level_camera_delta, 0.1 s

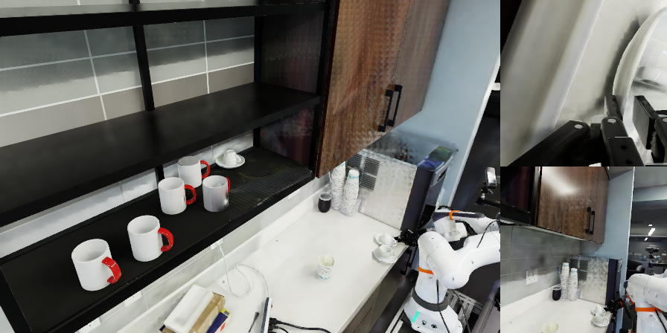R 853 1284 1472, -80 50 33, -52 -85 1, 17. Camera 1307, 0 48 88, 100 0 0

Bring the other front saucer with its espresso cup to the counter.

R516490492497502501505
